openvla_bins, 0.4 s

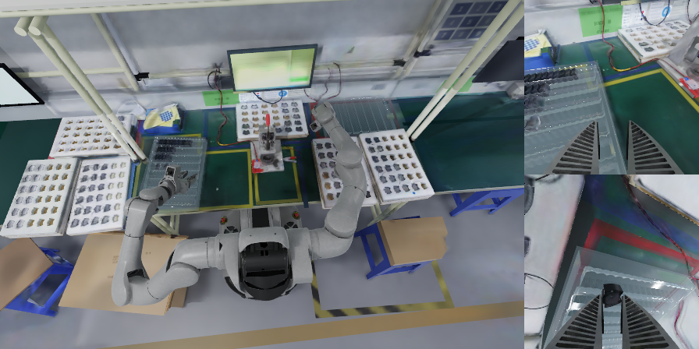R 398 -287 1521, 38 -1 92, -49 -85 19, 26. L -343 1 1292, 20 -29 94, 96 24 -14, 41. Camera 1290, -1 -46 -89

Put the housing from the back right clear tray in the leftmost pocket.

128 127 126 128 128 128 42 128 128 128 128 128 128 90
